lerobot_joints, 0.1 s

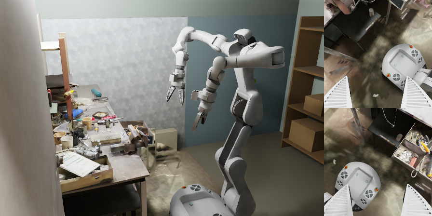R joints 55 -67 -134 -132 131 -50 -38, 273 -174 172, 21 15 -97, 58 -82 0, 119. L joints -64 80 140 -126 -75 64 -17, 296 277 170, 17 -20 -97, -77 -64 -1, 119. Base. Camera 1003 1709 863, -30 -89 -34, -95 32 0
{"right_j1.pos": 55.4, "right_j2.pos": -66.9, "right_j3.pos": -133.9, "right_j4.pos": -132.0, "right_j5.pos": 131.1, "right_j6.pos": -50.3, "right_j7.pos": -38.2, "right_grip.pos": 99, "left_j1.pos": -63.6, "left_j2.pos": 80.3, "left_j3.pos": 140.2, "left_j4.pos": -126.4, "left_j5.pos": -74.6, "left_j6.pos": 64.2, "left_j7.pos": -16.7, "left_grip.pos": 99, "forward.pos": 0.0, "left.pos": 0.0, "turn_left.pos": 0.0}

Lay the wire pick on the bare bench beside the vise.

{"right_j1.pos": 55.4, "right_j2.pos": -66.9, "right_j3.pos": -133.9, "right_j4.pos": -132.0, "right_j5.pos": 131.1, "right_j6.pos": -50.3, "right_j7.pos": -38.2, "right_grip.pos": 99, "left_j1.pos": -63.6, "left_j2.pos": 80.3, "left_j3.pos": 140.2, "left_j4.pos": -126.4, "left_j5.pos": -74.6, "left_j6.pos": 64.2, "left_j7.pos": -16.7, "left_grip.pos": 99, "forward.pos": 10.7, "left.pos": -1.3, "turn_left.pos": 0.1}
